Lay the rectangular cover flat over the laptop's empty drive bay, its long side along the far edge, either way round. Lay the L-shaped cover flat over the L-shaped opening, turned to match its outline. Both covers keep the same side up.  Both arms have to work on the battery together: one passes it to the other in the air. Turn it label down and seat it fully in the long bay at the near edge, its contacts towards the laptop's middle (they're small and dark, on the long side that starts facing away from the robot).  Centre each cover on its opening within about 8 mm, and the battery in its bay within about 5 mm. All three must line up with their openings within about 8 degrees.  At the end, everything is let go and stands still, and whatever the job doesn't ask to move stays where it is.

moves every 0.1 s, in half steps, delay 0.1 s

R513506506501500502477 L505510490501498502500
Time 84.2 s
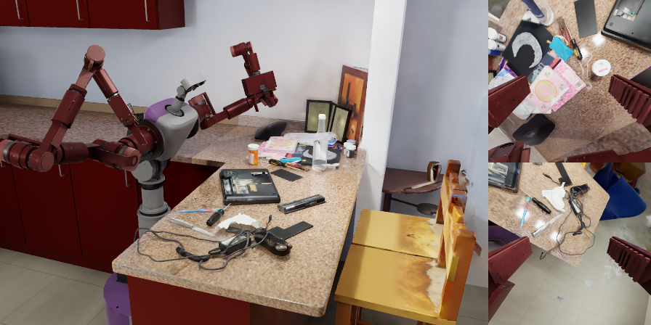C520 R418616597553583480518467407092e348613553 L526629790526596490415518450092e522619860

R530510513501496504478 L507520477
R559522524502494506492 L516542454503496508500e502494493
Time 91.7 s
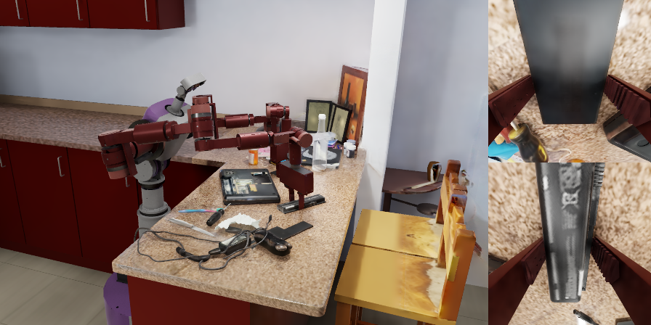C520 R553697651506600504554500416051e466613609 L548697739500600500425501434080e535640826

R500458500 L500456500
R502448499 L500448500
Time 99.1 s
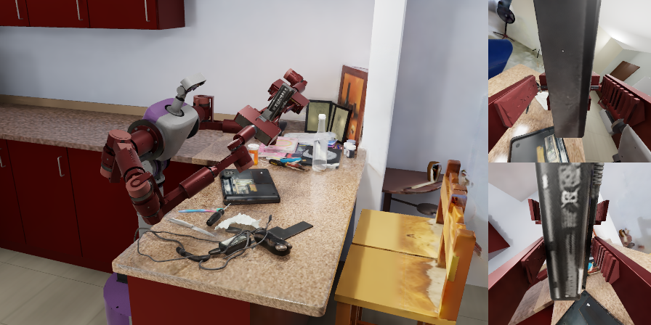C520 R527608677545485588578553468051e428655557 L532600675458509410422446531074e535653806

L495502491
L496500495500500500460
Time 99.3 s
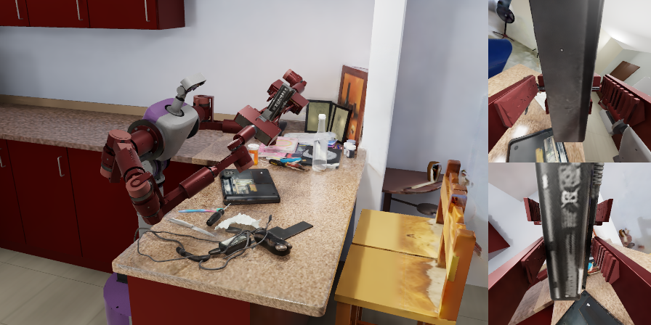C520 R527608677545485588578553468051e428655557 L532600674458509410422446531074e535653805

L500500500500500500460
L500500500500500500460
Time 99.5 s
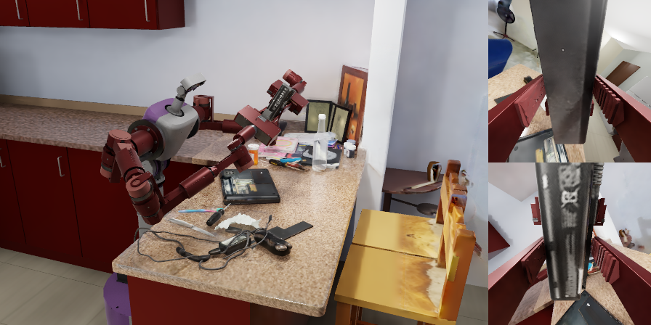C520 R527608677545485588579553468051e428655557 L532600674458509409421446531051e535653805

L500500500500500500460
L500500500500500500460
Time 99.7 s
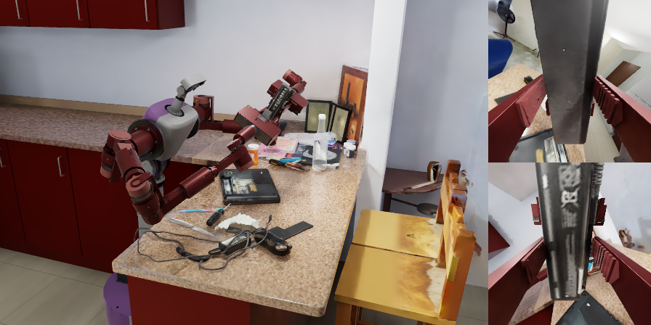C520 R527608677545485588579553468051e428655557 L532600674459509409421446531051e535653805

L500500500500500500460
hold
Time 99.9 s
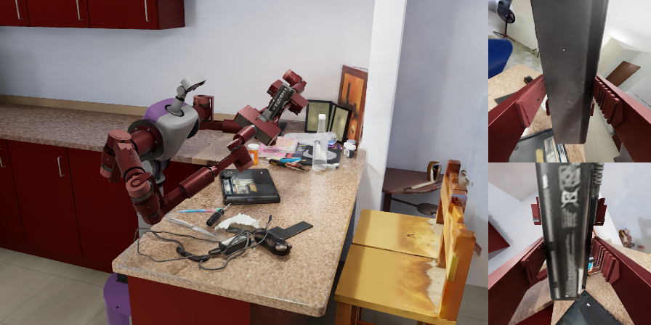C520 R527608677545485588579553468051e428655557 L532600674459509409421446531051e535653805

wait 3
R500500500500500500522
R498500501500500500522
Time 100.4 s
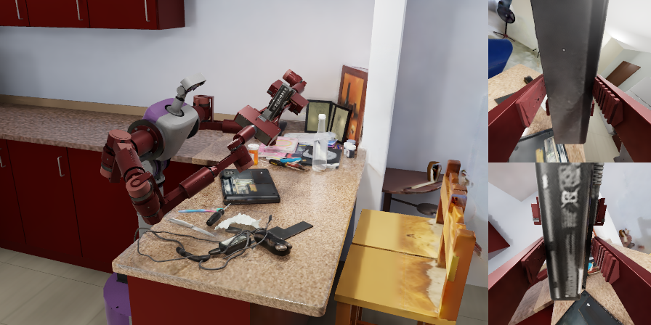C520 R527608677545485588579553468058e428655557 L532600674459509409421446530051e535653805

R499500498500500500513
hold
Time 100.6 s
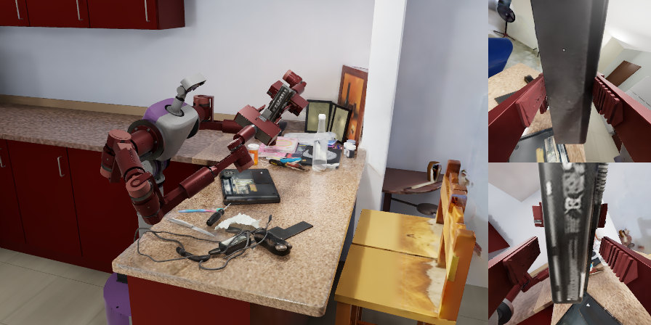C520 R527608677546485588579553468072e428655557 L532601674458510410421446530051e535653805

hold
hold
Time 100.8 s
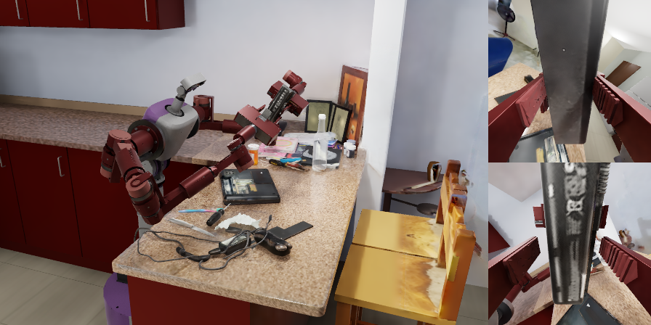C520 R527608677546485588579553468072e428655557 L532601673458510410422446530051e535653805

R495500487
R490500472
R483506440499500503500
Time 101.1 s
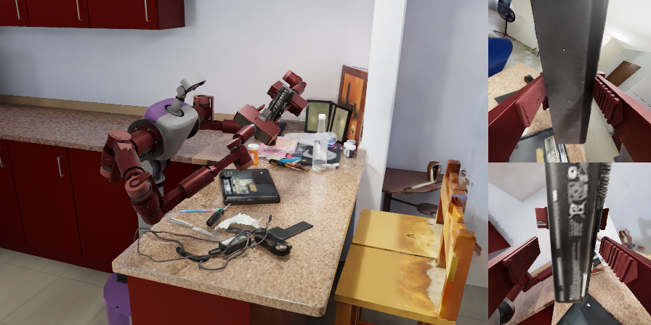C520 R526607674545485588579553468072e426655556 L532601673458510410422446530051e535653805

R476512413498500505500
R487528407489506540500e428436457 L495510504508500497490
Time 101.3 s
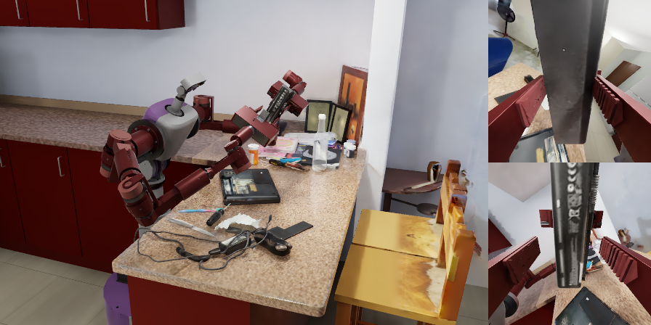C520 R524608666545486588578554468072e420653553 L532601673458510410422446530051e535653805

R497544414477512574500e436370461 L487522507514502493490
R500544415468512579500 L471546514529502486490
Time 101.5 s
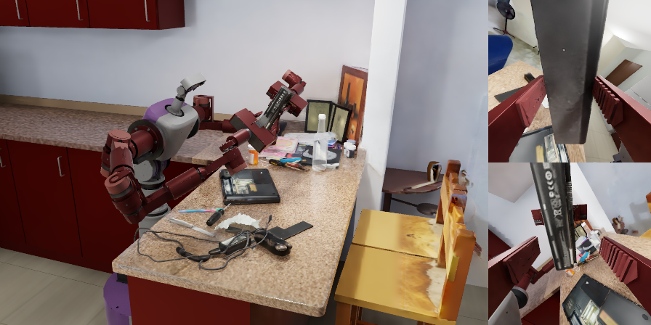C520 R523614657549507587558572462072e414643549 L530604674458515411421446528051e536651805

R504542414471512580500 L464564523544502480490
R504546420470510578500 L457578530552502473490
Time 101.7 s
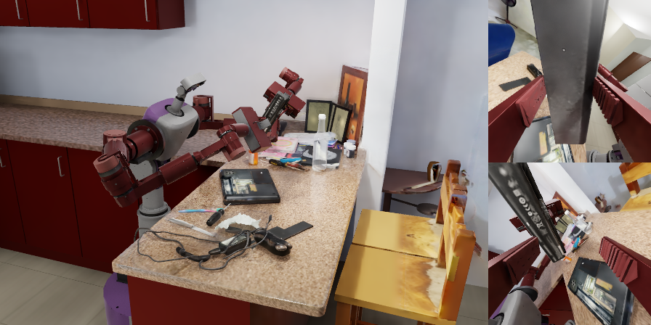C520 R523619647547532582532581451072e413630549 L526611676459533415417447520051e536645807

R506548426471510580500 L456582530556502472490
R508546432475520574500 L452584527557502474490
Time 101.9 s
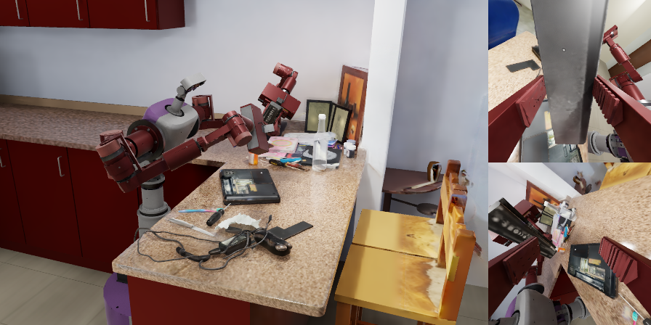C520 R524625639537553576504581442072e417621552 L521620680462553424412453510051e536636806

R511550439478528571500 L452586525556502472490
R516552442484546563500 L448590520556504472490
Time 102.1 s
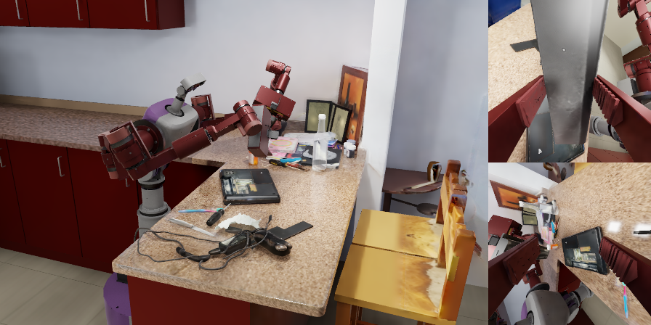C520 R525630632528568568476573436072e423614557 L517629683468571438408460501051e535628803

R518554449483562555500 L444592515555502475490
R521556450482566551500 L439596507553502475490
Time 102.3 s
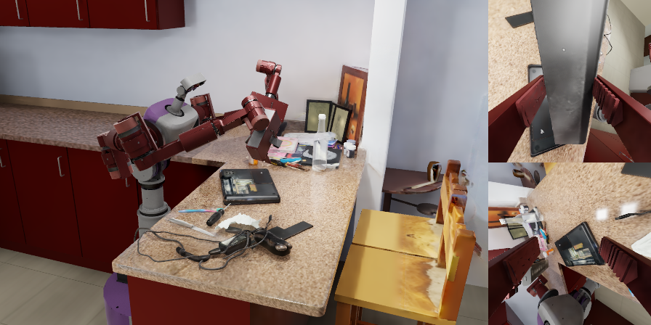C520 R527637626527578557446561442072e426609560 L510639685475585454405469494051e533621797

R522556454482566551500 L438600505553504475490
R522558459482566553500 L434600500551504476490
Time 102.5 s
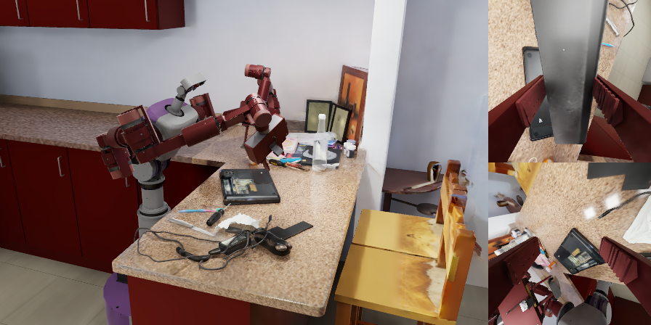C520 R529641622525584548428549452072e427606563 L505647685480593468403476491051e530616790

R523558462482566553500 L435602495551502476490
R527564461484572544500 L437594496545502478490
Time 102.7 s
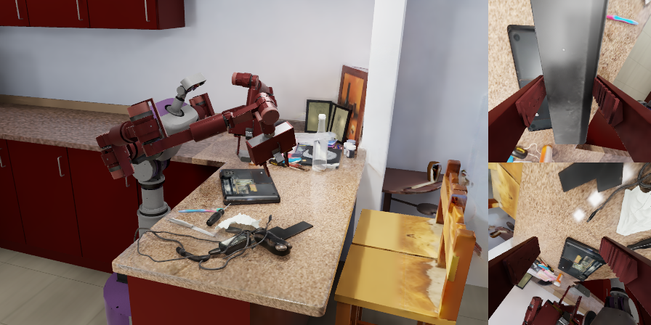C520 R531647617518591537409530470072e433602568 L499658685488598486402487489051e525613779

R530568460482576534500 L441586501540504482490
R532574459480576528500 L446574508522502490490
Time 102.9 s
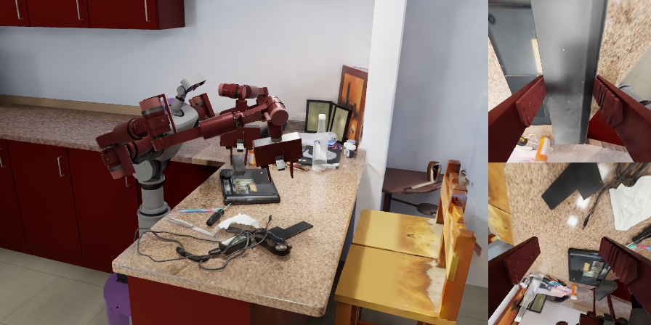C520 R534654613513595527401514497072e439600574 L492668685496600502401496488051e520611768

R536578458479580524500 L449564511505500496490
R532578463476580523500 L464548513e503502501
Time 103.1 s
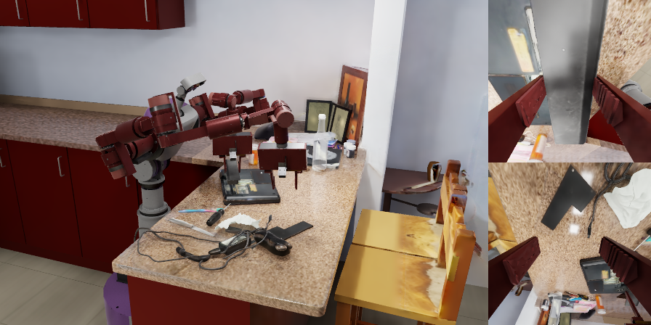C520 R539663607509599513406504534072e445600580 L484676686499600508401500489051e517612763

R527572467478580522500 L479534507e499496503
R522572478486554513500 L491522505
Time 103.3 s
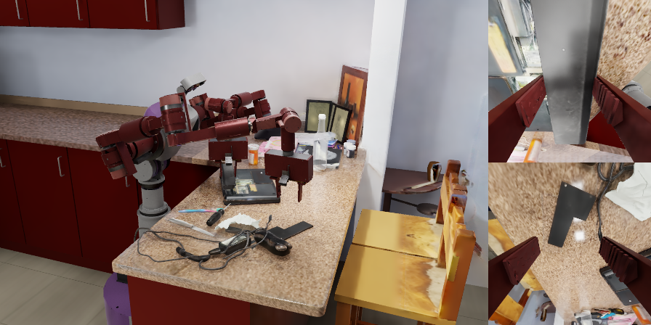C520 R541669604505600506416501555072e449602584 L482680686499600508401500489051e517613763

R516572486494528506500 L493512505
R508562493499518503500 L498506501
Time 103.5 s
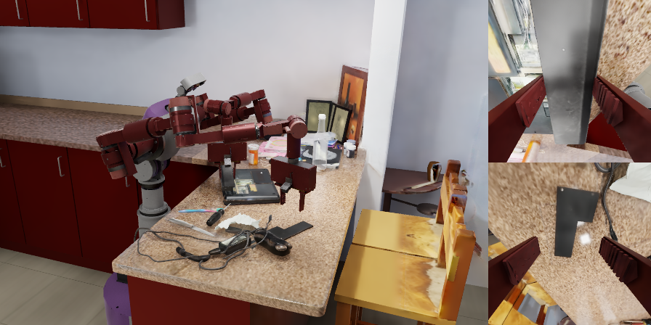C520 R544677602501600501426500568072e453604589 L482681687499600508401500489051e517613763

R501554497500512500500
R497536499500508500500
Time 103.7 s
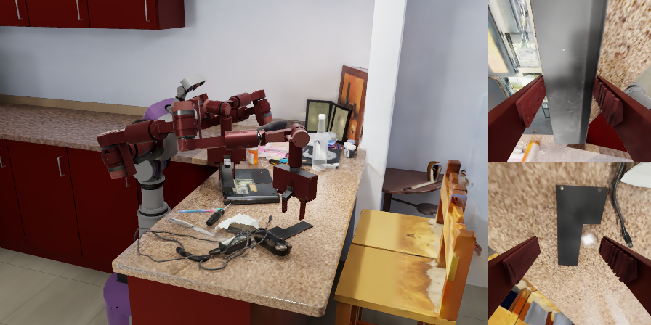C520 R545684602501600500432500573072e455608588 L481682687499600508401500489051e517613763

R498522501 Le496484501
R500510500 Le496484501
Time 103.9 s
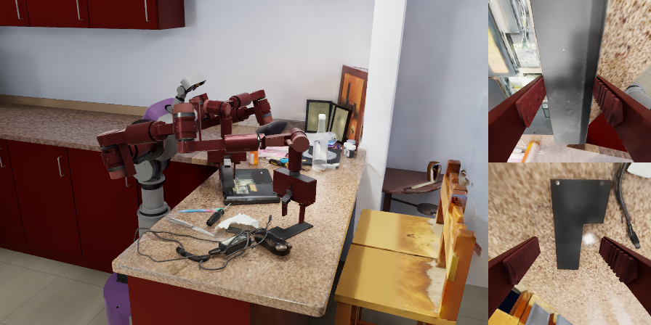C520 R544686602501600500433500574072e455609588 L481682687499600508401500489051e517612763

hold
hold
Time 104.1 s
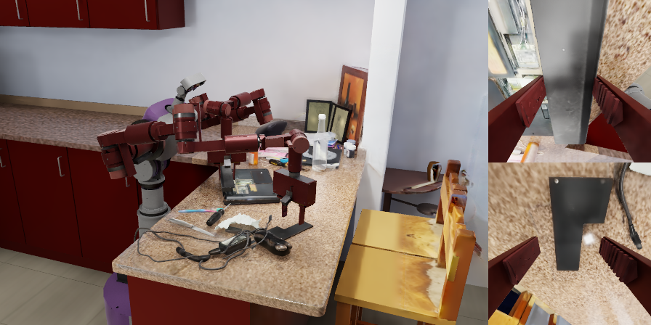C520 R544687602501600500433500574072e455609587 L481682687499600508401500488051e517612764

hold
hold
hold
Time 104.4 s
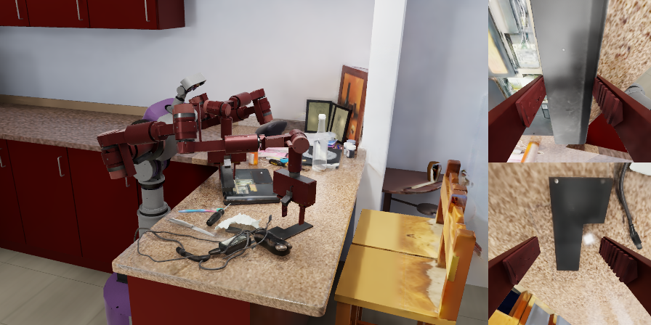C520 R544687602501600500433500574072e455609587 L482682687499600508401500488051e517611764

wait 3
R499506498 L501504502
R501514496500502500500 L503508503
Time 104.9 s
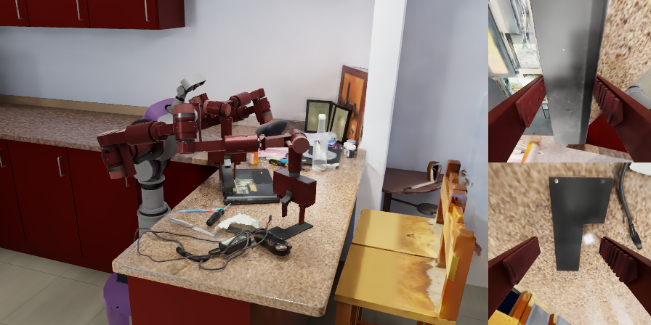C520 R544687602501600500433500574072e455609587 L482682687500600508401500488051e517611764

R501526496 L505516502503500501490
R501532496499504503500 L505522502
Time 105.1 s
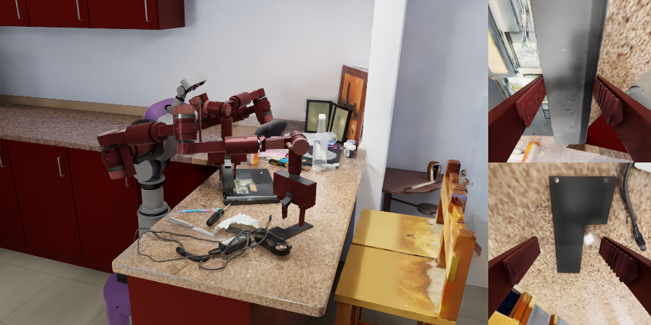C520 R545690601501600500433500575072e455610587 L482683687499600509401500489051e517612764

R501530496 L503518497
R499528496 L502514493
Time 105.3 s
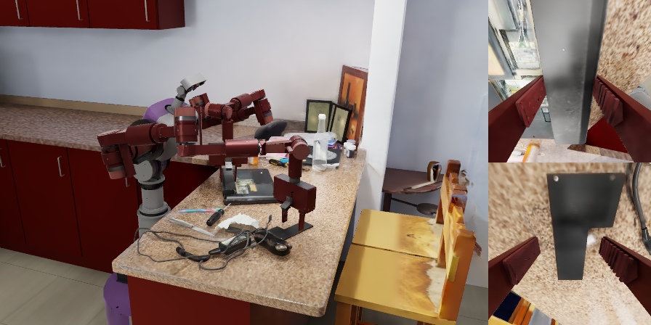C520 R544692600500600500434500576072e455612587 L483685687499600509401500488051e517613764

R500522500 L502510493e495492498
R501520502 L504506492497500499490e496488499
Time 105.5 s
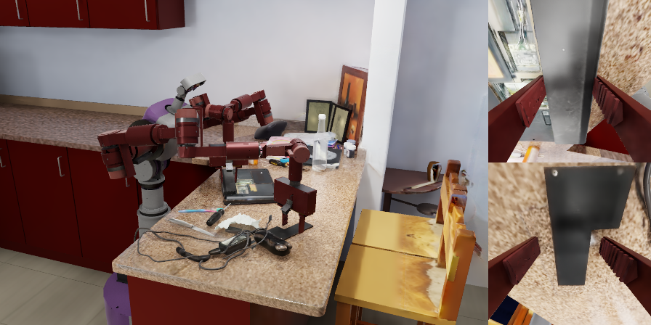C520 R544696601500600500434500576072e456613587 L483687686499600509401500488051e517613764

R500514500 L502508495493500498490
R500508500 L502512499491500499490
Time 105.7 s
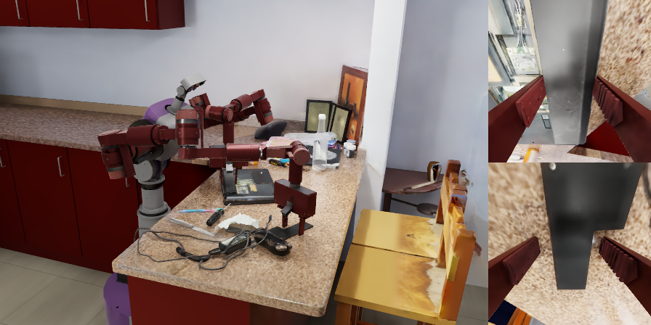C520 R545697601500600500435500576072e456614587 L483688686500600507401501488051e517612764

L502512499489500500490
L502512499491502499490
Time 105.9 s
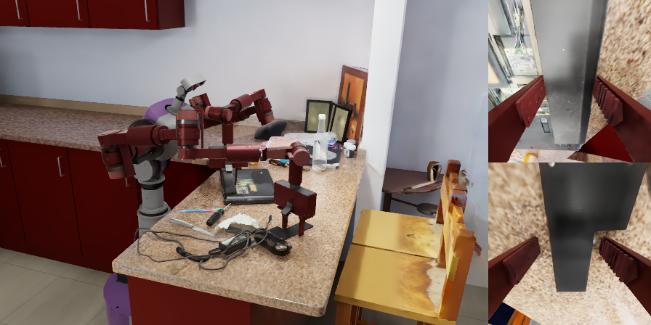C520 R545698601500600500434500576072e456614587 L483689686500600503401500489051e519613766

L502508499
L503506501
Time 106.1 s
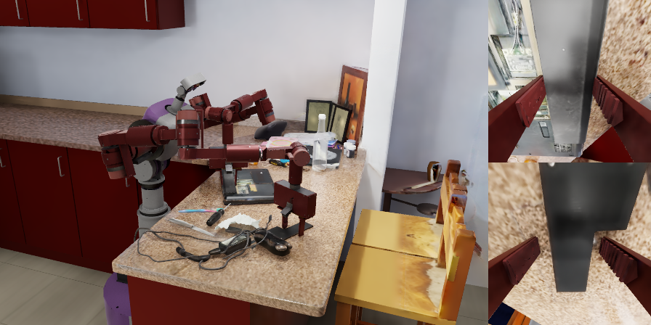C520 R545698601500600500434500576072e456614587 L483689686500600502401501489051e520613767

hold
hold
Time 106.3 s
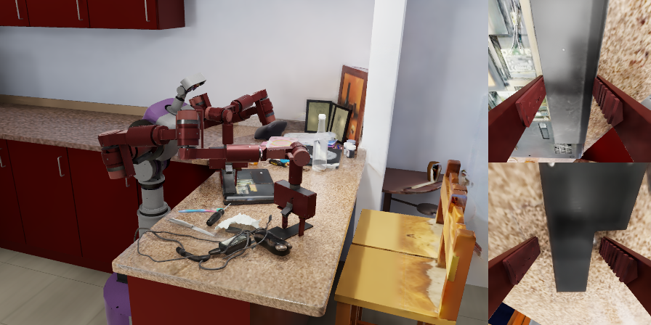C520 R545698601500600500435500576072e456614587 L483690686500600501401500489051e520613767

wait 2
R498502501501498497500
R499504503
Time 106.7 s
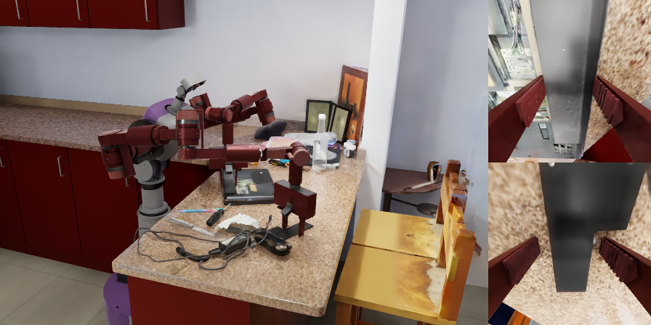C520 R545698601500600500434500575072e456614586 L483690686500600501401500489051e520613767

R498504501
R499504503
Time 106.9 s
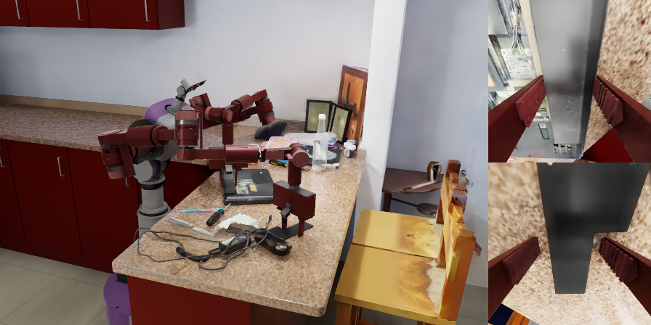C520 R544698601500600500434500575072e455614586 L483690686500600501401500489051e520613767

R498504501
R500500500
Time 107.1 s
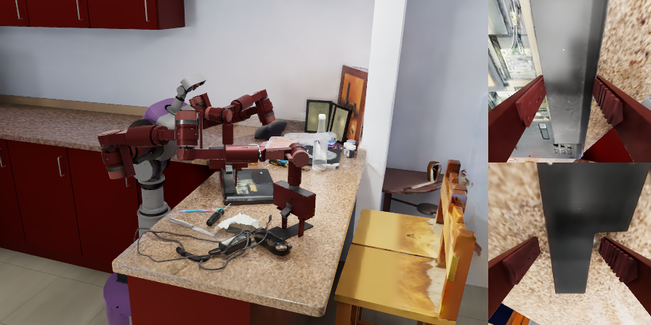C520 R544698601501600500434500575072e455614585 L483690686500600501401500489051e520613767

R500500500
hold
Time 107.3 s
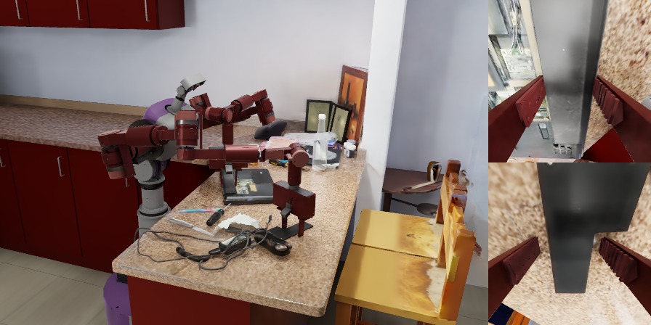C520 R544698601501600500434500575072e455614585 L483690686500600501401500489051e520613767

hold
R500500500500500500460 L500500500500500500514
R500500500500500500460 L500500500500500500512
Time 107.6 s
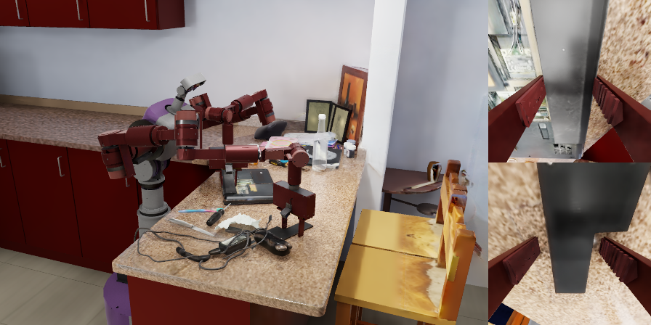C520 R544698601500600500434500575061e455614585 L483690686500600501401500489053e520613767

R500498500500500500460 L500500500500500500508
R499496503500500500460
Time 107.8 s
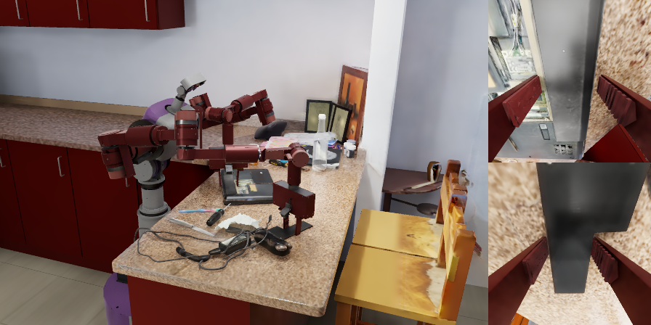C520 R544698601500600501434500575049e455614585 L483690686500600501401500490064e520613767

R500500500500500500460
R500500500500500500460
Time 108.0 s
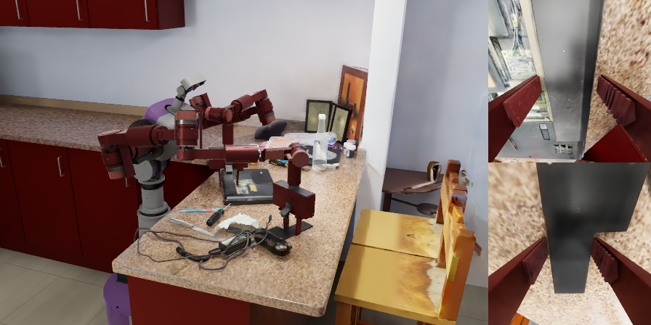C520 R544698601500600500434500575049e455614585 L483690686500600501401500490064e520613767

R500492500 L500492500
R500484500 L500484500
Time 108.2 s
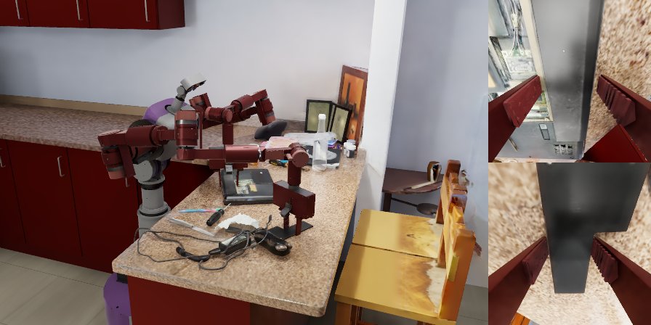C520 R544698601500600500434500576049e455614585 L483690685500600501401500490064e520613767

R500468500 L500470500
R501456502 L500460500
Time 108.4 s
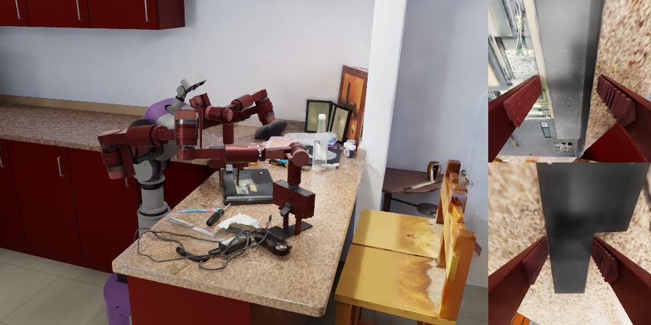C520 R543696600499600500435500576049e455613586 L484687686500600501401500489064e520612768

R501446502 L500446500
R500442500 L500434500
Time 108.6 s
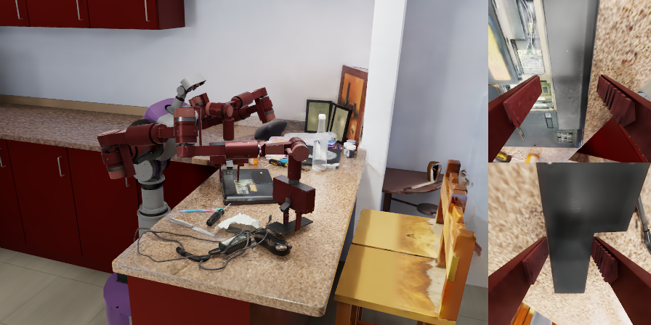C520 R543692600499600500435500576049e455611586 L484683686500600501401500489064e519610768

R500466500 L500460500
R501490502 L500488500
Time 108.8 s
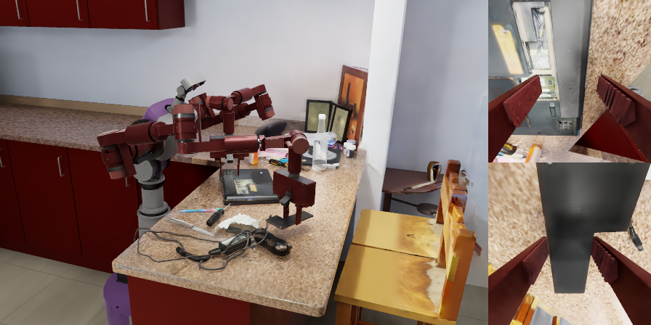C520 R544686600500600500435500576049e454609587 L484676685500600501401500489064e518607768

hold
hold
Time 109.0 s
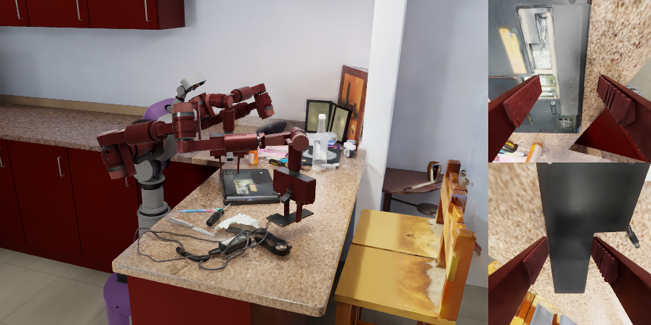C520 R544685600500600500435500576049e454608587 L484675685500600500401500489064e518607768

hold
R495490510500490500490 L502492512500500500529
R488480519500482500490 L508484523500500500529
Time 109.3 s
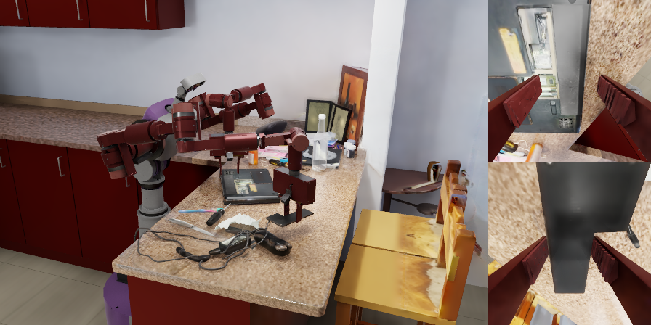C520 R544685601500600500434500575049e454608587 L484675686500600501401500489073e518607769

R473468545500468500490 L520466550500500500509
R462454568499454498490 L527452571
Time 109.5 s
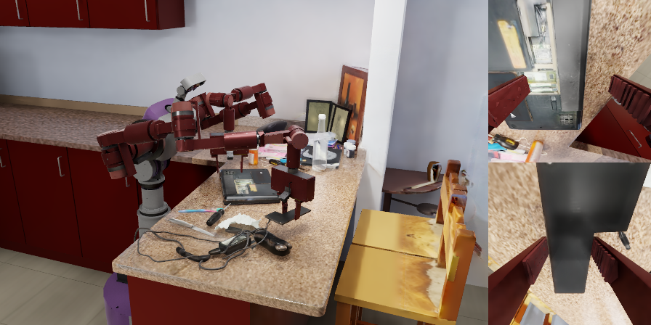C520 R541682606500600500425500566049e453605587 L486673691500600501401500490092e520605774

R466468561499438498490 L537450589
R473486545500426500490 L543458597
